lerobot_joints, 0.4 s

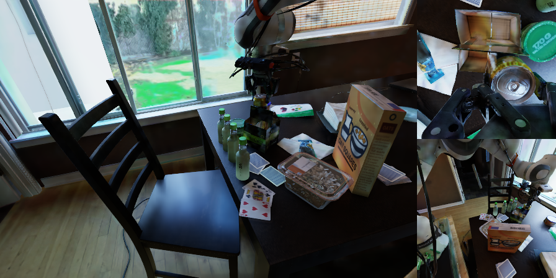R joints 0 47 -14 -76 11 121 53, 725 -126 183, -2 0 -100, 92 38 -2, 59. Camera 95 396 514, 78 -33 -53, -44 -89 -8
{"j1.pos": 0.3, "j2.pos": 46.6, "j3.pos": -14.1, "j4.pos": -76.3, "j5.pos": 11.2, "j6.pos": 120.8, "j7.pos": 52.8, "grip.pos": 67}

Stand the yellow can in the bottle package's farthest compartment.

{"j1.pos": 0.3, "j2.pos": 49.6, "j3.pos": -13.9, "j4.pos": -77.2, "j5.pos": 12.3, "j6.pos": 126.1, "j7.pos": 53.8, "grip.pos": 21}
